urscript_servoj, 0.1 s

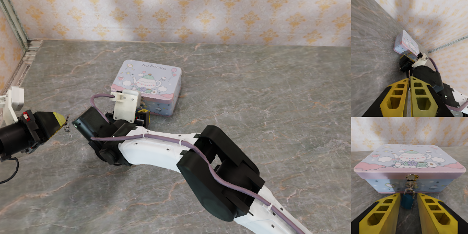R joints 59 155 124 -16 62 43, 434 137 34, 91 -18 -36, -19 -98 2, 30. L joints 24 64 26 3 53 -26, 306 277 150, 74 -58 -35, -12 -62 77, 1. Camera -98 -19 697, 62 6 -78, 7 -100 -2
servoj([1.0353, 2.7138, 2.1637, -0.2872, 1.0736, 0.7585]) # right
rq_move(174) # right
servoj([0.4179, 1.1228, 0.4482, 0.0576, 0.9310, -0.4555]) # left
rq_move(251) # left

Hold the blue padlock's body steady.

servoj([1.0340, 2.7524, 2.1864, -0.2719, 1.0602, 0.7549]) # right
rq_move(202) # right
rq_move(255) # left
